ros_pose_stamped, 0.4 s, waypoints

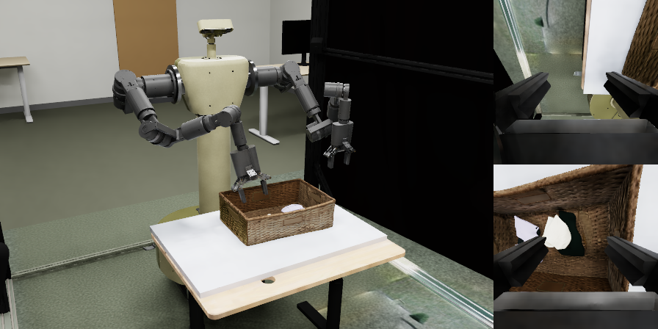R 493 -49 145, 17 18 -97, -11 -97 -20, 78. L 394 427 162, -6 1 -100, 3 -100 -1, 78. Camera 1909 -836 874, -83 44 -34, 47 88 0
right_pose: {position: {x: 0.4934, y: -0.0490, z: 0.1445}, orientation: {x: -0.990, y: 0.065, z: -0.082, w: 0.097}}
right_gripper: {position: 0.0776}
left_pose: {position: {x: 0.3939, y: 0.4270, z: 0.1620}, orientation: {x: -1.000, y: -0.014, z: 0.028, w: 0.003}}
left_gripper: {position: 0.0776}

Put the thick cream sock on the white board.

right_pose: {position: {x: 0.5138, y: 0.0193, z: 0.0640}, orientation: {x: -0.975, y: 0.120, z: -0.177, w: 0.063}}
left_pose: {position: {x: 0.3931, y: 0.4249, z: 0.1603}, orientation: {x: -1.000, y: -0.014, z: 0.028, w: 0.002}}
